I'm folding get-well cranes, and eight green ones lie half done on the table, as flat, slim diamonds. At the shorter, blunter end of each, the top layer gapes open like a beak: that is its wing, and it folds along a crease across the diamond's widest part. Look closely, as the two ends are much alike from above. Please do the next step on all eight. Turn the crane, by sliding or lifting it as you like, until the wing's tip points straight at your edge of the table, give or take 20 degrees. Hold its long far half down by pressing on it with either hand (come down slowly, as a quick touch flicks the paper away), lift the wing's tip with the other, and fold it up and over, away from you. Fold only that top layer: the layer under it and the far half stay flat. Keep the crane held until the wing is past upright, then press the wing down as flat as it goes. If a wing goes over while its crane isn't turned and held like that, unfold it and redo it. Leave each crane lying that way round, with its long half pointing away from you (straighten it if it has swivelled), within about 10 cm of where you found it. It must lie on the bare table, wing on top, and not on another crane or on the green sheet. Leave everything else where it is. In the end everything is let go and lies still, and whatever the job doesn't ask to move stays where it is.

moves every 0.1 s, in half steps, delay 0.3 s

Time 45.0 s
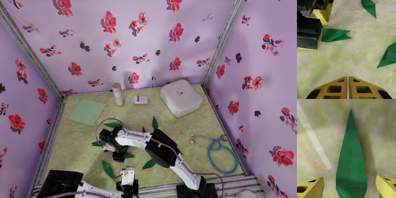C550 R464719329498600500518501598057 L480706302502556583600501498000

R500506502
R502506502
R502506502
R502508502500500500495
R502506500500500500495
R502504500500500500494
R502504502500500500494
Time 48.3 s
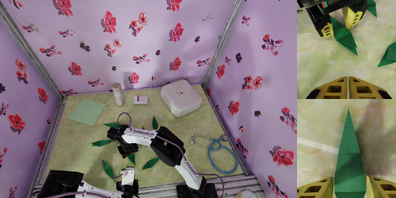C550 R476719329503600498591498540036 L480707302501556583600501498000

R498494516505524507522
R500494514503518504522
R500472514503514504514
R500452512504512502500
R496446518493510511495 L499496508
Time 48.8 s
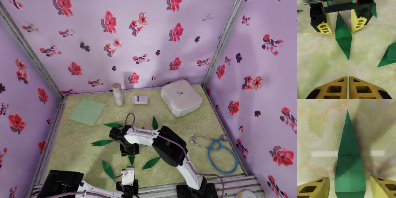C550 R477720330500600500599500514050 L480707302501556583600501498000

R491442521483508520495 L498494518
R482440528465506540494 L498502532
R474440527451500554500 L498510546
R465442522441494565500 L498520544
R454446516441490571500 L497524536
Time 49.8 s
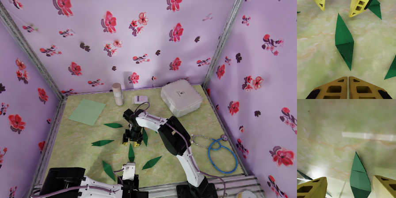C550 R474715340465588469593537502050 L480710308500557582600503498000

R488466497491500511500 L493502509
R492472497491500509500 L495500507
R494472497493500507500 L500494504
R496478500495500505500 L504492502
R498486500 L502492502
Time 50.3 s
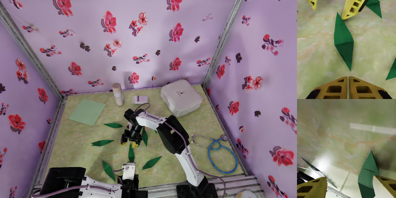C550 R471714338459582461589546502050 L480711309501557582600503497000

R500490500 L500496502
R500494500
hold
hold
hold
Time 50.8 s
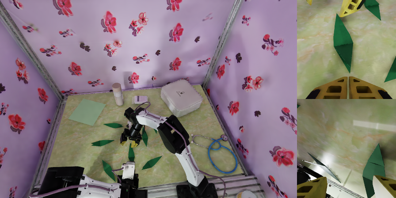C550 R471711338457580459588548501050 L480711309502557582600501497000

R499502492500498500500 L507500489500496500500
R498506484498496498500 L515500478500492500500
R498512484 L514508482500492500500
R498520484497498496500 L512518485500494502500
R500526484495498495500 L497532496501496506500
R500530484493498493500 L496536500501498508500
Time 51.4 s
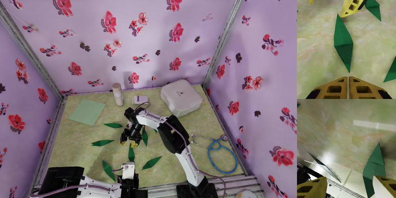C550 R471711338457580458588548501050 L481710309502557582600499499000

R500534484493498493500 L495536505501498506500
R500534486493498493500 L497532510
R498528488495498495500 L494528513
R498524488497498496500 L494524517501500506500
R495520489 L496522514501502508500
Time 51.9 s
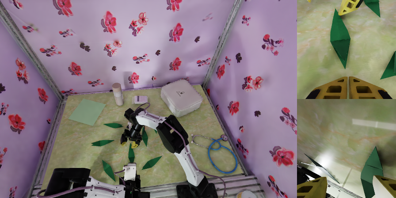C550 R471713338458580457589547500050 L482713308501557582600498500000

R495518489 L497518510501502508500
R495516489 L500516504499502506500
R495516489 L498516502499502506500
R495516489 L496516500499502506500
R495516489 L496516500499500506500
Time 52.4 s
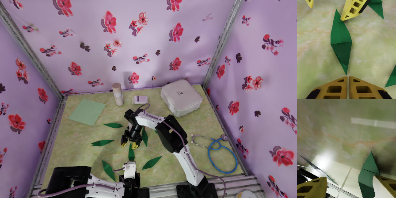C550 R471715337459580456589545500050 L482714311501557582600498501000

R495514491 L496514500499500506500
R495510493 L498514500
R497508494 L498512500
R497508496 L500508500
R497508496
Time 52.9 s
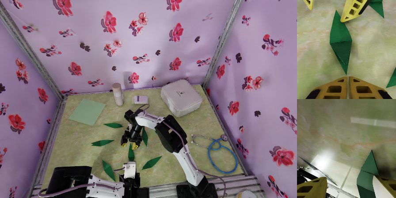C550 R471716337460580455589545500050 L481715311500557582600499500000

R497508496
R498508498
R498508498
R498508498
R498508498
R498508498
R498508498
R498508498
R498508498
R500508498
R500508498
R498508498
R500506500 L501500506
R500504502 L499502512
R500504500 L496502520
R500504500 L493500521
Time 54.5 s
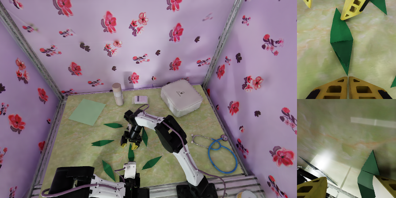C550 R471716336460580455589545500050 L481716311499557582600501500000

R500504500 L489494521
R500504500 L488486519502504502500
R500504500 L487478523
R500504500 L489470527504504499500
R500504500 L490464533506502497500
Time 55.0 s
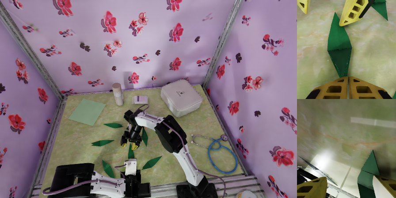C550 R471716336460580455589545500050 L482716315498557582600501502000

R500504500 L491466537506502497500
R500504500 L491474543508502497500
R500504500 L490482547508504497500
R500504500 L491490543508504497500
R500504500 L495496538507504495500
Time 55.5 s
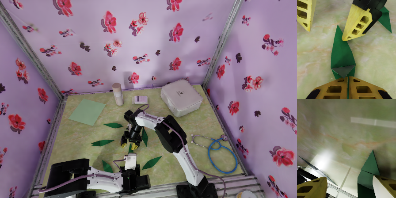C550 R471716336460580455589545500050 L480713323497556583600503502000

R500504500 L501498526505504495500
L502506516505504495500
R500504500 L499510508502504496500
R500504500 L496516501
R500504500 L492514499
